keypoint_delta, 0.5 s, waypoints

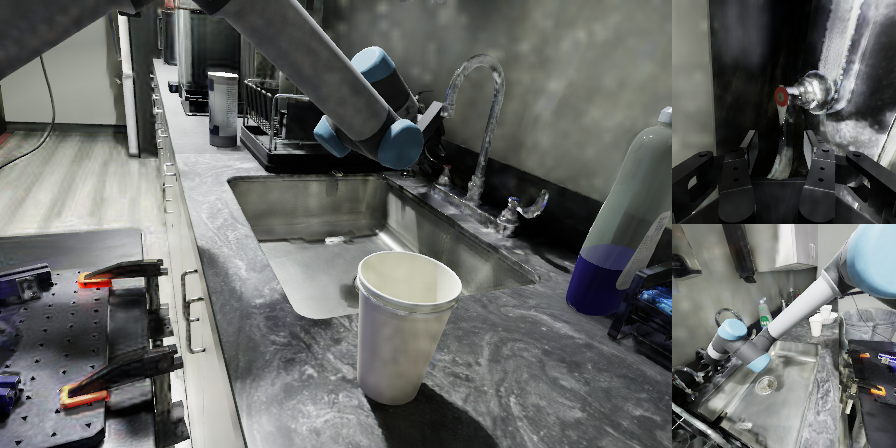R 243 217 930, 63 64 44, -53 77 -35, 42. Camera 290, 4 40 92, 99 -11 0

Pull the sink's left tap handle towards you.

R509514507492513495506491504
